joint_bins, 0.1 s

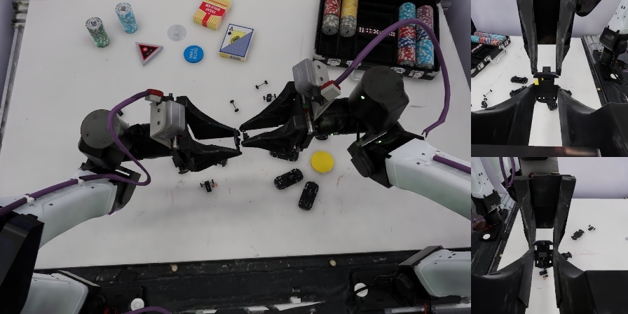R joints 26 82 39 47 -65 4, 245 -12 237, -3 100 4, 100 3 0, 28. L joints -26 88 31 70 63 -12, 244 18 209, 1 -100 10, -100 -1 0, 28. Camera -24 28 803, 37 -2 -93, -7 -100 0

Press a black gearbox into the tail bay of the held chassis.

130 129 129 128 130 128 0 128 128 128 128 128 128 0
